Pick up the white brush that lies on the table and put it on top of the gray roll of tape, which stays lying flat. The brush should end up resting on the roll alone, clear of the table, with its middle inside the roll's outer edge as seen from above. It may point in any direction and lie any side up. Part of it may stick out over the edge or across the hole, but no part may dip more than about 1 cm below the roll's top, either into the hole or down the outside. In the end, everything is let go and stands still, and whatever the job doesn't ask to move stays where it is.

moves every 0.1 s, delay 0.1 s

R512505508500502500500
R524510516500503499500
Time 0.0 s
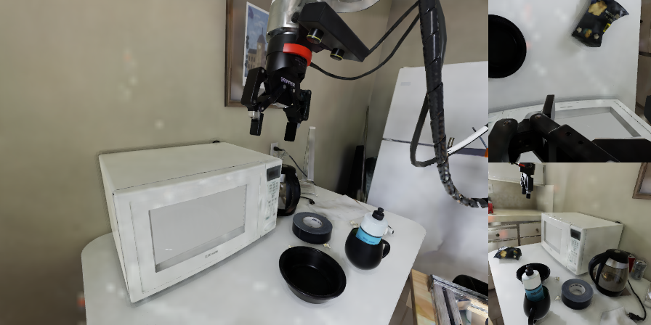C517 R514519337489598485421482441088e630449294

R535515523501505499500
R533512522502504500500
R536512523503504500500
R538512524503504500500
R542514526503505500500
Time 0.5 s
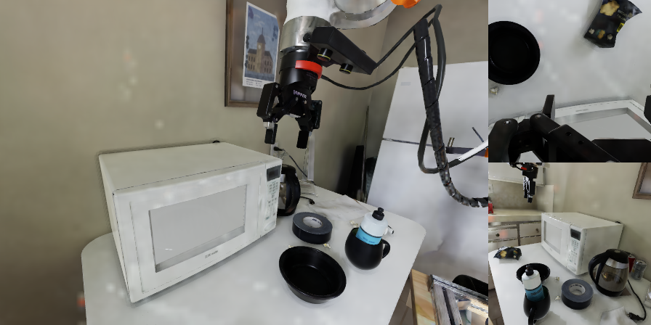C517 R523524344490598484418483446088e633449292

R536512523503504500500
R537513523503504500500
R538513524504504500500
R541515527504504499500
R535512522504503500500
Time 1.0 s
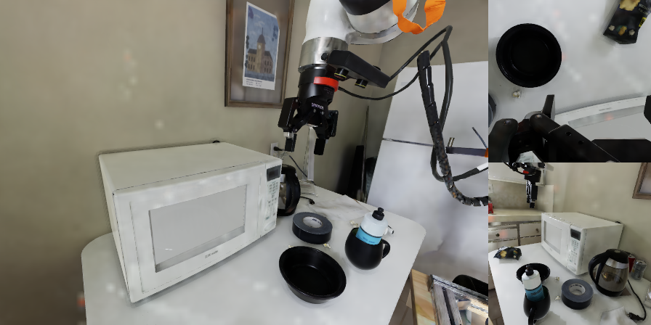C517 R535529352490598486414484451088e638451289

R536513522503503500500
R537513523503504500500
R541515527503505499500
R535512523503504500500
R535513523503503500500
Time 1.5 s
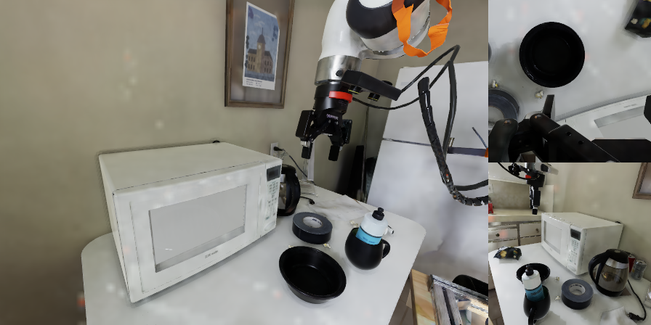C517 R547534360491599487411486456088e641452287

R537514523503503499500
R541516526504504499500
R534513521503503499500
R535513522503504500500
R536513523503504499500
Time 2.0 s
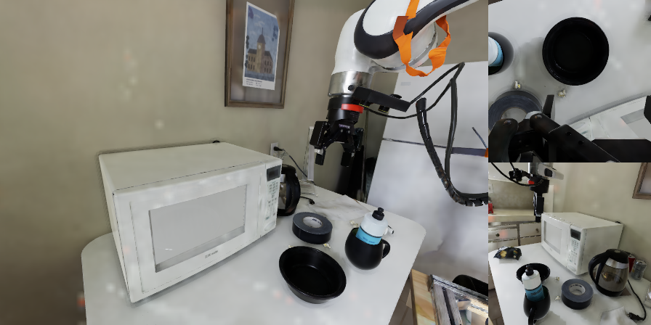C517 R559540368491599489409488461088e642452285

R541515526503504499500
R535513521503503499500
R535514521503503499500
R536515523503504499500
R540517526503504499500
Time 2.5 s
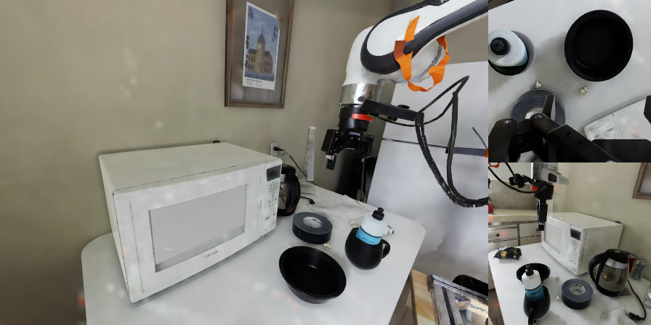C517 R570545376492599490406489467088e642452284

R534514522502503499500
R534515523502503499500
R535517524502504498500
R539520527502504498500
R533517523502503498500
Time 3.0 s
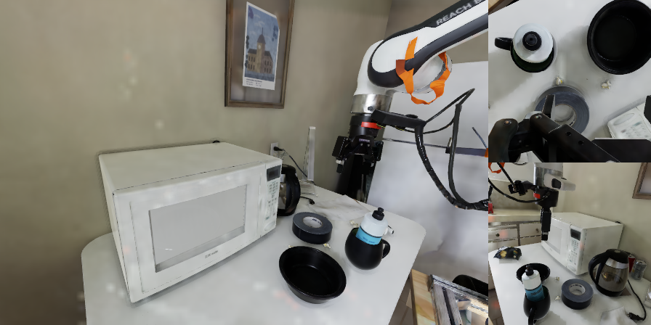C517 R583551384492599493404490473088e641452285

R534518524502503498500
R535519525502503498500
R539521527502504498500
R534518523501503498500
R535519523501503498500
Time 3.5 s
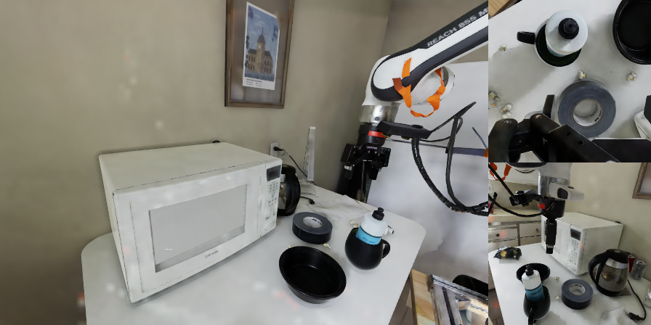C517 R594557391493600494403491478088e639451288

R536519525502503497500
R540521528502504497500
R534517524501503497500
R535518525501503497500
R536519527501503497500
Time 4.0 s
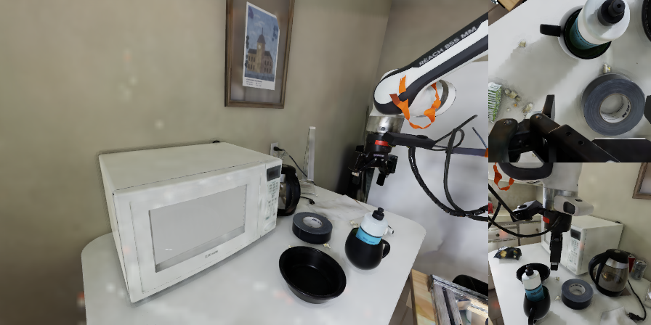C517 R605564398493600495402493484088e636450294

R540521530502504497500
R534517526501503497500
R536519526501503497500
R536520528501503497500
R540523530501504497500
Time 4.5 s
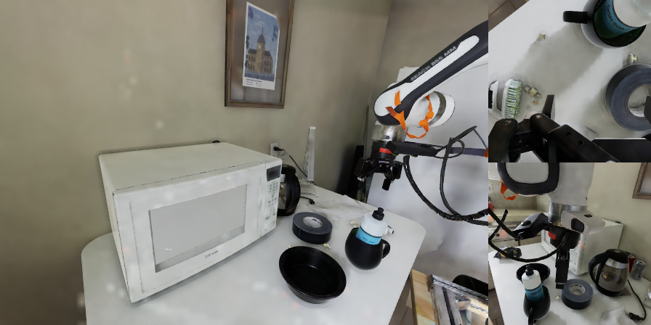C517 R615571405495600497401494490088e633449302

R533519525500503497500
R533521526500504498500
R532522527501504498500
R535525530501505499500
R531521525501504499500
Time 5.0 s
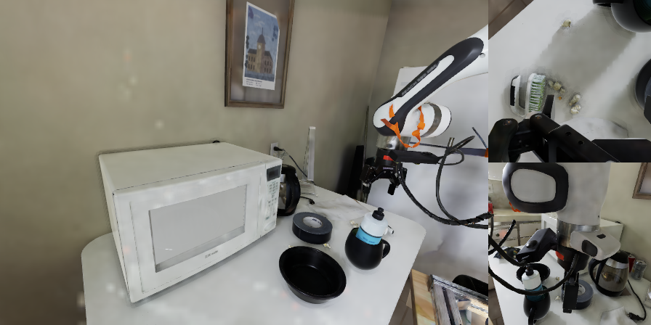C517 R628579413497600498400497496088e629450314

R532523526500504499500
R532525527501504498500
R534527528501504498500
R530524525501504498500
R528523523500503499500
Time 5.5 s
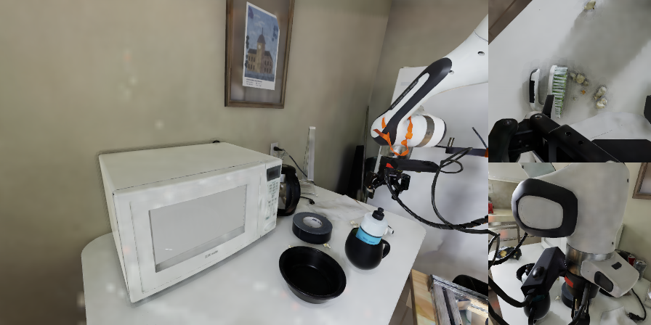C517 R638588420499600499400499502088e624452325

R524520521501503499500
R522517520
R519515517501502499500
R516512515
R514510514
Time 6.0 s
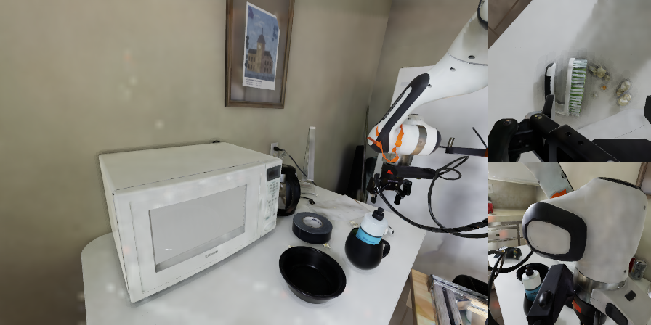C517 R644594424500600499400500505088e621455334

R512508513501501500500
R511507513
R510507512501501500500
R509507512
R507506511
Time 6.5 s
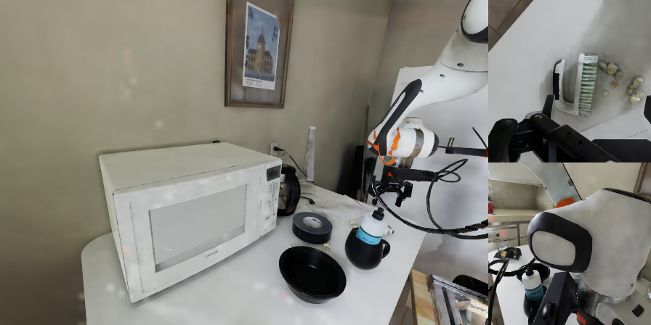C517 R647597426501600499400501507088e620457339

R505504510
R504502508
R503501508
R502500507
R502500506
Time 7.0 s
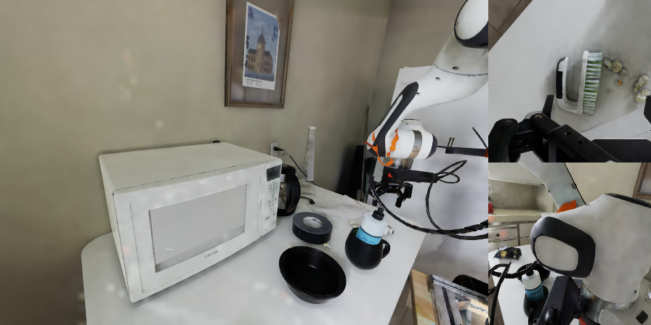C517 R648598427501600499400501507088e620458341

R501500504
R500501502
hold
hold
hold
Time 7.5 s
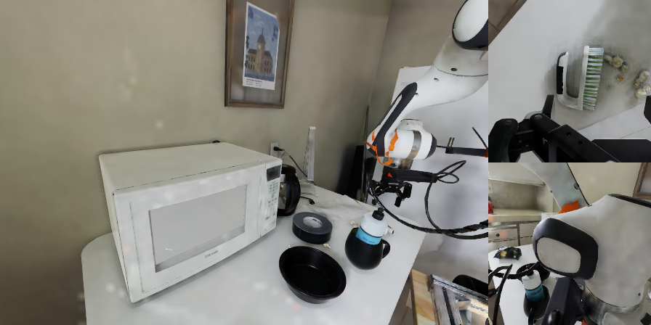C517 R649598428500600500400500507088e620459342

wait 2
R506511504500502500500
R513523509
R514536509500503500500
R513546508500503499500
R509537506
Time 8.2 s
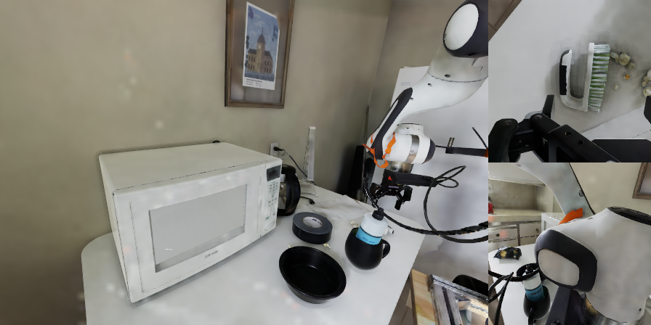C517 R652605430499600501401499510088e620462347

R504535505
R502530505
R501526505
R501518503
R502516503
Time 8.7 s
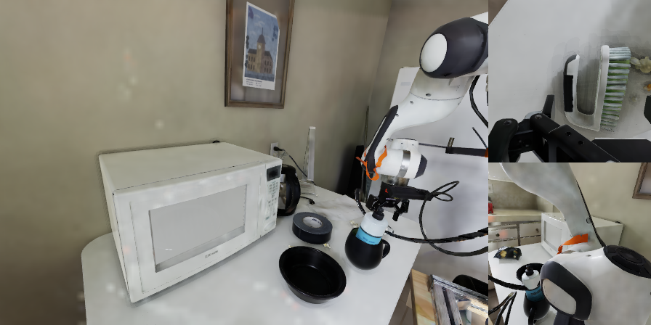C517 R652616430500600500401500511088e619468355

R501513503
R501512503
R501512503
R501511503
R501510503
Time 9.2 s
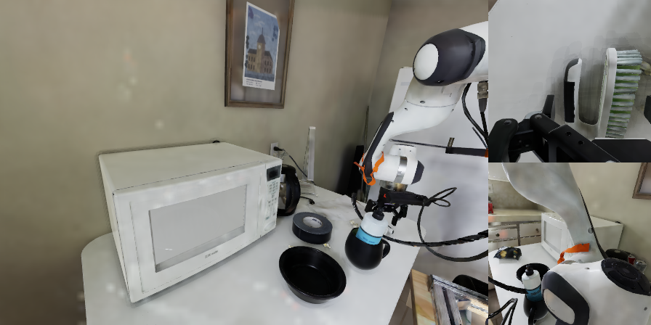C517 R652622431500600500401500511088e619472359

R501510502
R501509502
R501506502
R501503503
R501500503
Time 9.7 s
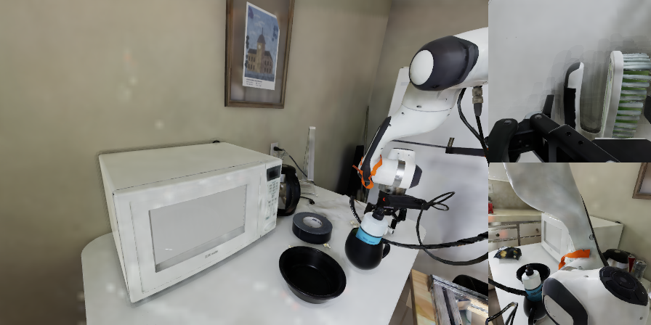C517 R653625430500600500401500511088e619474361

R500499503
R500498502
R500499502
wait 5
R500499499500500500460
R500499499500500500460
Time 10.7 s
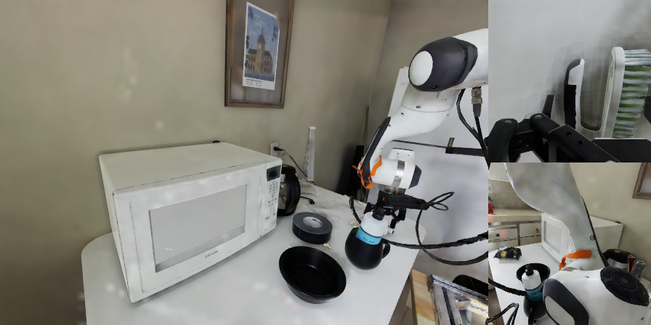C517 R653625431500600500401500511086e619474361

R500499499500500500460
R500499499500500500460
R500499499500500500460
R500500499500500500460
R500499499500500500460
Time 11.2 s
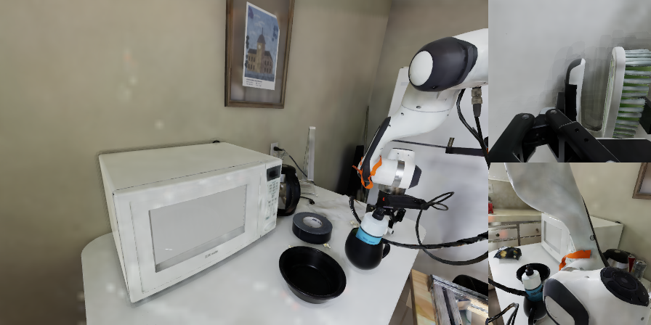C517 R653625431500600500401500511069e619473360

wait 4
R494478499
R488456498
R471441496
R455433491
R445443486497501501490
R444457482496502501490
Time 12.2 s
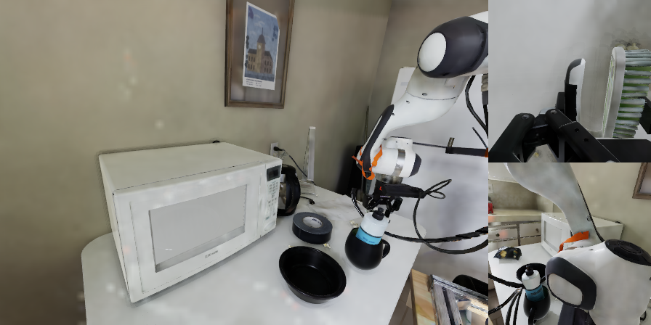C517 R646612434501600503400500509069e617467354

R448469480496502500490
R467481481496502499490
R468485482496502499490
R467487484496502499490
R460486485496502499490
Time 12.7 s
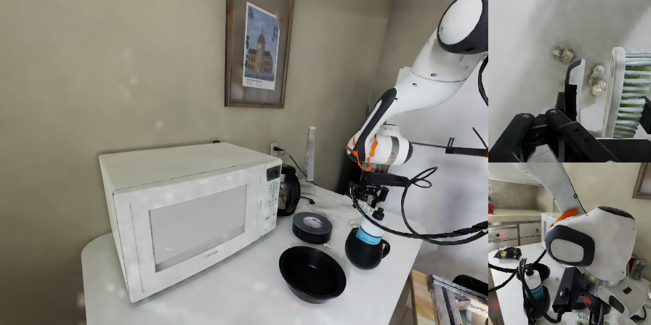C517 R629603432499600503400499509069e614460343

R468488486496502499490
R465489486497502499490
R464490486497502499490
R458490486497502498490
R467491487497501498490
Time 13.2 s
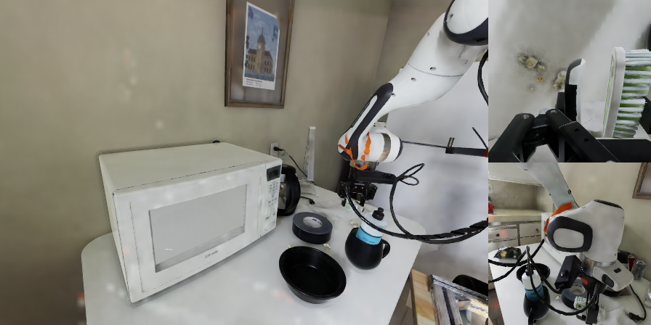C517 R615600431499600503400499510069e611459340

R464493487496501499490
R462495487496502499490
R457495487496502499490
R466495489497502498490
R464497489497501498490
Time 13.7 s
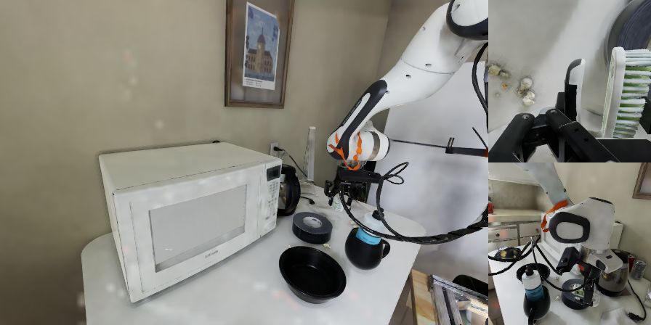C517 R598599428498600502400498510069e608458337

R463498491497501498490
R458499492497502498490
R467499494497502497490
R465503494497502497490
R464507495497502497490
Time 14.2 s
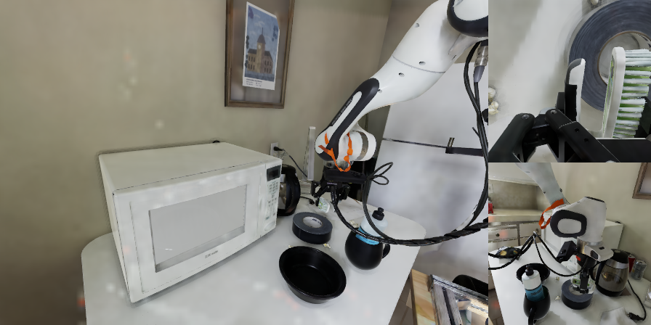C517 R586599426497600502400497510069e605458336

R460511495497502496490
R468510497497502496490
R473517498497501496490
R479521500498502496490
R482523501498502497490
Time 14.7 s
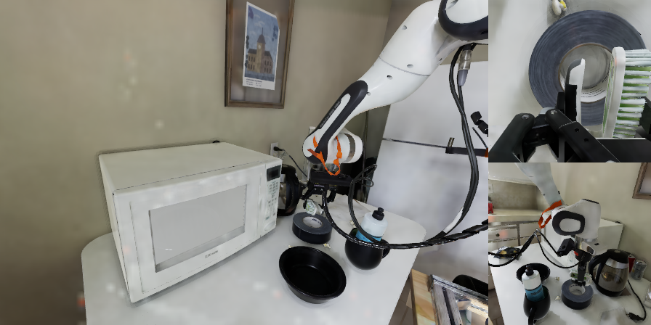C517 R573602424498600501400498509069e600460337

R482523502498502497490
R483520503499502498490
R484517503500503498490
R487513503500503499490
R491512503500503499490
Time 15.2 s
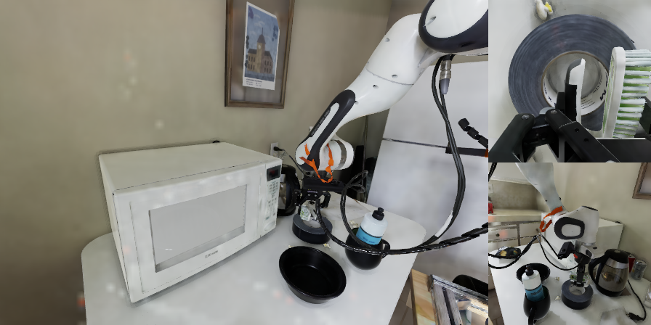C517 R569608423499600500400499508069e596463340

R493512503
R495512503
R496513503
R496513503
R496511503
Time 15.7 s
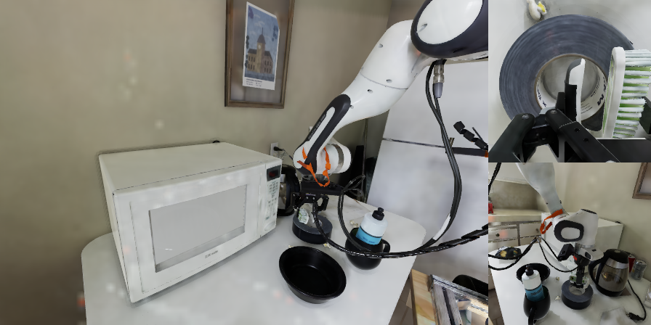C517 R568611423499600500400499509069e594465342

R496508503
R497505503
R497504503
R497503503
R497503503
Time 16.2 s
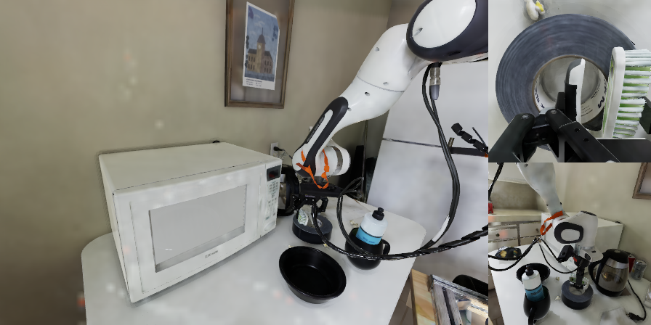C517 R567612423500600500400500510069e593466343

R498503501
R498502500
hold
hold
hold
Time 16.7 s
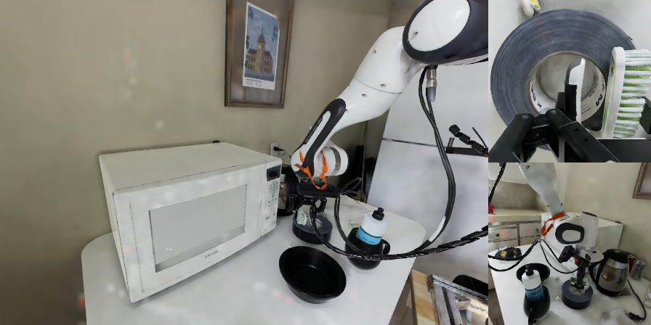C517 R567613424500600501401500511069e592467344

R500500498
R500500498
R500500498
R501500498
R501500498
R501500498
R501500498
R501500498499500499520
R502500498499500499520
R502500499499500499520
R502500501500500499513
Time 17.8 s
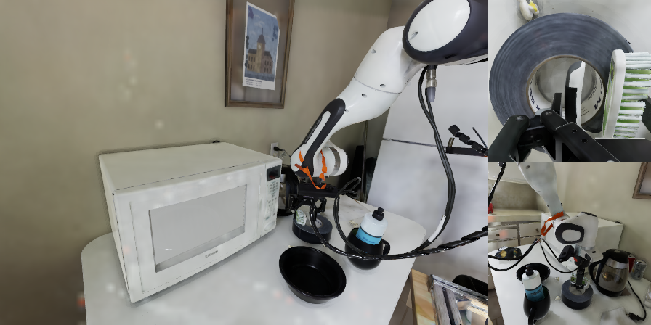C517 R566613423500600499401500511080e592467343

R502499503
R502498503
R501498503
R501499502
hold
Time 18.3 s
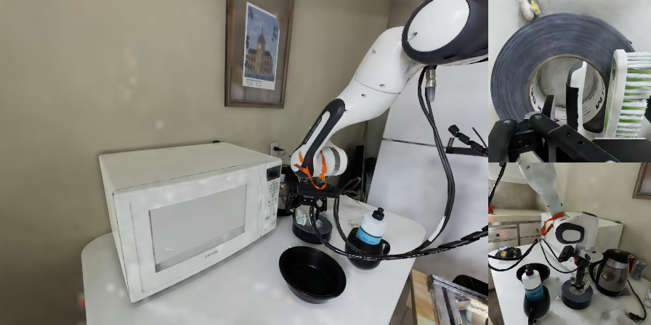C517 R567613424500600500401500512089e592467343

hold
hold
hold
R500480500
R500460500
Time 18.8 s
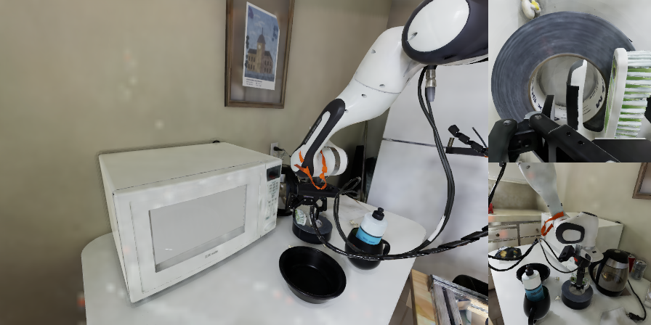C517 R567613424501600500401501511089e593466343

R499436499
R498419497
R499434494
R499456492500500503500
R501480491
